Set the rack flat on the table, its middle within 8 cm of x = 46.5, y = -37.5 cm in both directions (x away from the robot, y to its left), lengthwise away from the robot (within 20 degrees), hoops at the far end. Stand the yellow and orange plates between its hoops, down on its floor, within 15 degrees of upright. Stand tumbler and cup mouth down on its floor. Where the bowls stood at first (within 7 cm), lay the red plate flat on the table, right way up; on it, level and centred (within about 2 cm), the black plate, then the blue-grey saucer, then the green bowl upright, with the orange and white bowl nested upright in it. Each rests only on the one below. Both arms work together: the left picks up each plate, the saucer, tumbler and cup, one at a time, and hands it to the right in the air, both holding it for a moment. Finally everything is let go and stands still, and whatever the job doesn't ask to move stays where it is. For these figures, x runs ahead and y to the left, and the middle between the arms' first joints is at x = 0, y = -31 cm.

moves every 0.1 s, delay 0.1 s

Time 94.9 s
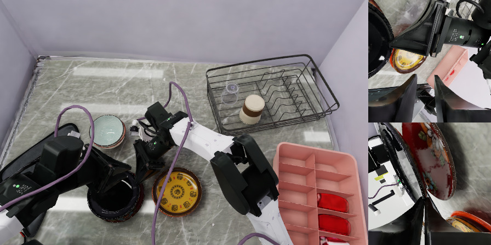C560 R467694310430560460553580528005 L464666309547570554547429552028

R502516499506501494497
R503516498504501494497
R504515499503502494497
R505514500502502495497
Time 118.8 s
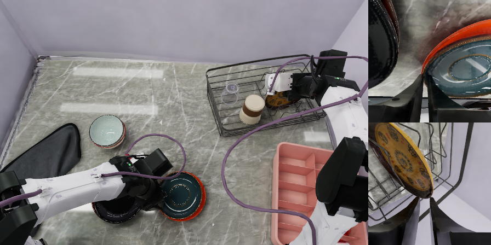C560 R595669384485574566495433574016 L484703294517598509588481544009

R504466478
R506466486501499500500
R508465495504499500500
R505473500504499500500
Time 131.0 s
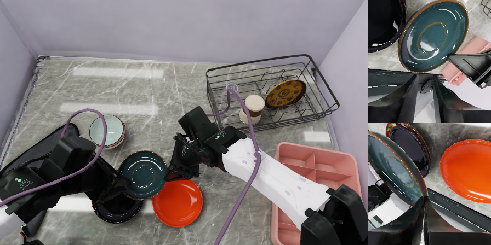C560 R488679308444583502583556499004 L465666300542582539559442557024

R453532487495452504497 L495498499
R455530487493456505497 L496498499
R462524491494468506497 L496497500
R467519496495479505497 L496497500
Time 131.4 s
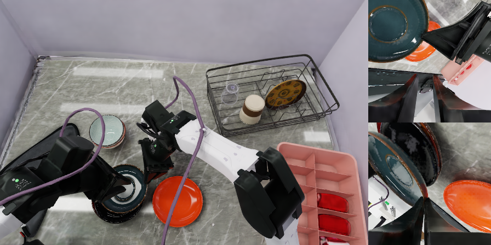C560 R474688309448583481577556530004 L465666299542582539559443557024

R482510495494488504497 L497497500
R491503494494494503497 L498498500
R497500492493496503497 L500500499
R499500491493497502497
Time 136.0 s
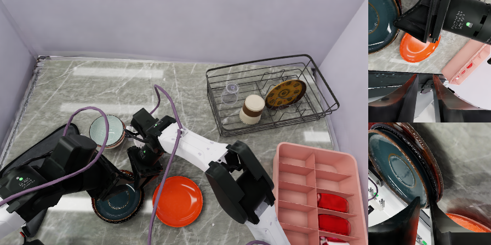C560 R468699308447580471570560538016 L469669300543583536563444553024

R511490498499499498500 L532553493496517508500
R516478498497499497500 L522543491496514507500
R521467498496499496500 L513536489496511507500
R523455508499506498500 L505522492497507505500
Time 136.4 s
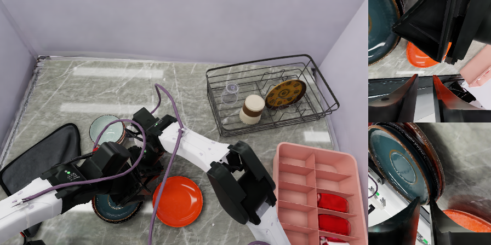C560 R469697307448580470571560536016 L477683297541588526573452548024

R520446517503512502500 L501513494498504504500
R526443522506523505500 L499508496499503503500
R534447522506532505500 L498506497499503502500
R545462517503538504500 L498506497499503502500
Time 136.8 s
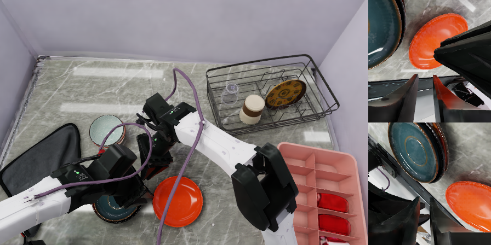C560 R477682310442579478573562528016 L478685296540589523576454546024

R548472518503542503500 L498506497499503502500
R548483513501540503500 L498506497499502502500
R546489510501536503500 L498505497
R536494507501527502500 L498503498
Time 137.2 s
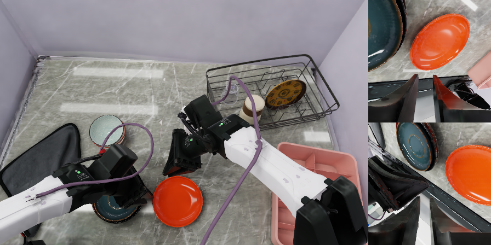C560 R495671309435576504576565497016 L478686296539589523577455545024

R529499505502518500500 L499503498
R515503507502511499500
R508507507501506498500
R503508509501504497500
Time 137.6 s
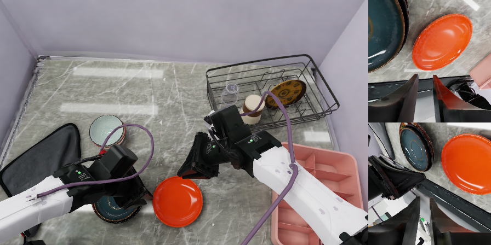C560 R502668308434574513573567487016 L477687296539589522577455545024

R502508509502503497500
R502508509502503497500
R502508508502502497500
R502508507501502497500
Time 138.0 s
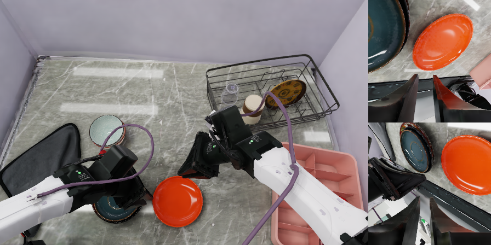C560 R502669309435574515573567487016 L477687296539590522578455545024

R502507505
R502506503
R501505501
R500502500
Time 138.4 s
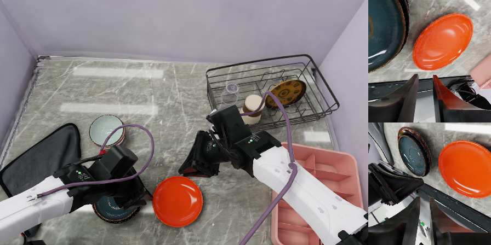C560 R503670310437576517574565486016 L477687296539590522578455545024

hold
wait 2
L505502500502498498500
L510506500504496496500
L515514494505496494500
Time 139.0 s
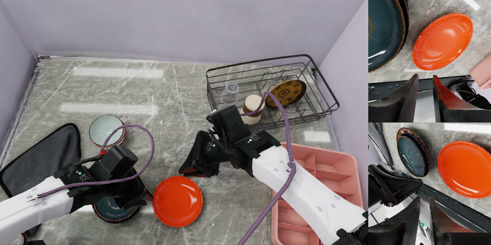C560 R503670310437576517574565486016 L478689294540589522577455544024

L518519491506495493500
L518522493506497494500
L518523496505498495500
L515521504504498497500
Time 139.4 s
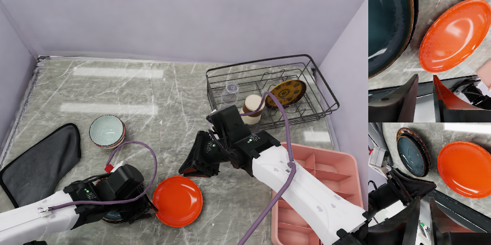C560 R503670310437576516574565486016 L481696288542588522577453543024

L511521506502498499500
L506515507502498500500
L503511506501498501500
L502504505
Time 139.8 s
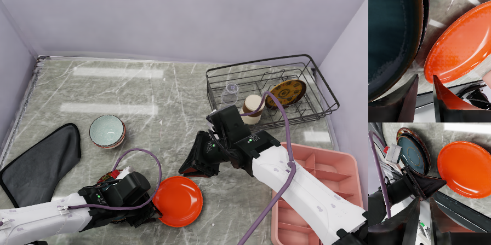C560 R503670310437576516574565486016 L483704287541588522577453544024

L501502504
L500500504
L500499504
L500499504
L500499504
L500499504
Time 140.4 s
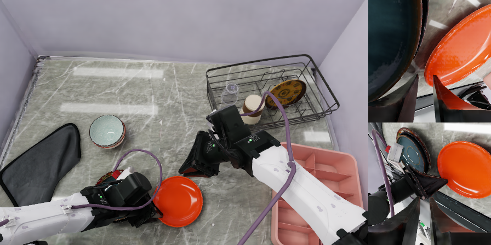C560 R503670310437576516574565486016 L483705288541589522577454544024

L500499503
L500499503
L500499502
hold
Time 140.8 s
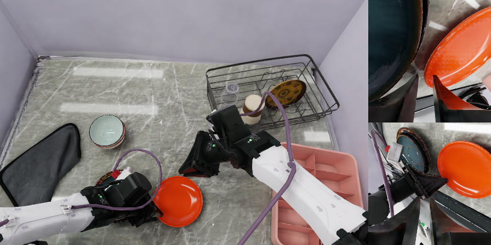C560 R503670310437576516574565486016 L483705288540589523577453544024

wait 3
L501499501501500500476
L501499501501500500476
L501499500500500499485
L499500499500501500494
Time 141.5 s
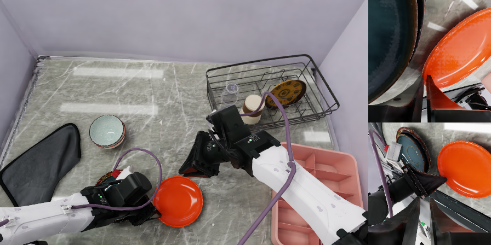C560 R503670310437576516574565485016 L484705289541588524576452544007

L499500499500501500494
L499501499500501500494
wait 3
L499501498
L499501498
L499501498
L499501498
L499501498
L499501498
L499501499
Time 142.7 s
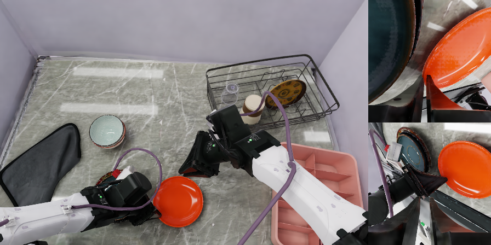C560 R502670310437576516574565486016 L484705289541588524576452543007

L499501498
L499501498
L499501498
L498501499
R507500495500501502529 L498497499
R513499489500501505529 L498495498499500499495
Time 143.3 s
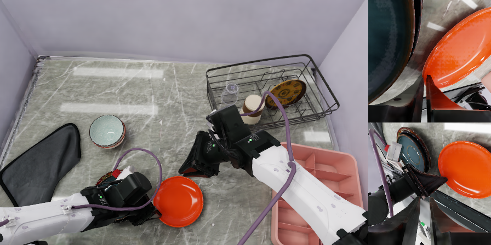C560 R502670310437576516574565486019 L484705289542588524576452543007

R531500474499502507521 L505484502505500492495
R546500461498503510500 L511474506510500484495
R553500455499504510500 L512467507513500478495
R552503453500504510500 L514462509515500474495
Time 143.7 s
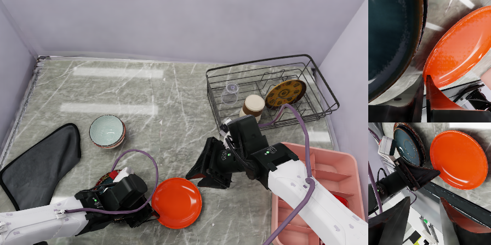C560 R512671304433572518569569480044 L483703288545585527574447541006

R541508463501504507500 L508464504509501482496
R531512473500505504500 L502466502503501491496
R516511484 L509454510502501494497
R507510489 L515446516502501494497
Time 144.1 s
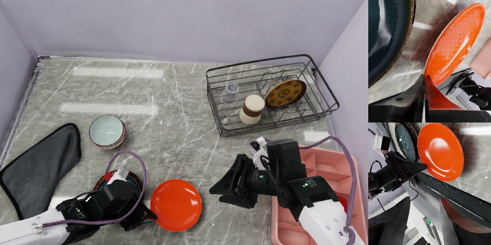C560 R525670295430566527562575476044 L482698286555578531568437537004

R502509490 L523440524505500491497
R501509491 L525441526507500489497
R501509491 L518458519505500491497
R501507493 L512471513504500493497
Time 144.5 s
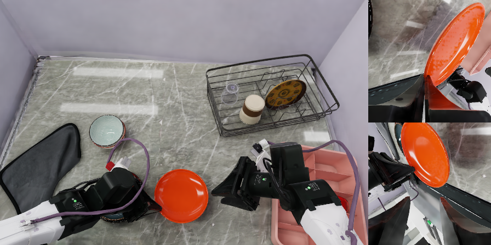C560 R525671293430566526562575475044 L487685291559574532566433535004

R501503496 L509478509503499494497
L508480508503499494497
L509479509503499494497
L509479510503499494497
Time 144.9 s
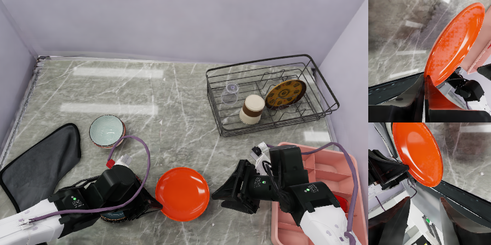C560 R526672292430566525562575476044 L486684291558575532566433535004

L509479509503499494497
L508483508503499494497
L505490504502499496497
L503495502
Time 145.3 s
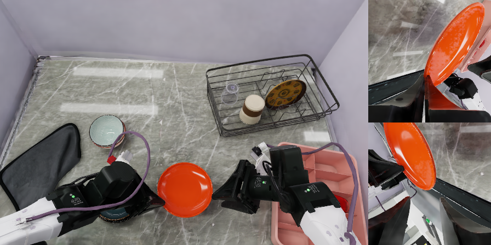C560 R526672292430566525562575476044 L488680293561572534563430533004

L502497502
L502498502
L502498502
hold
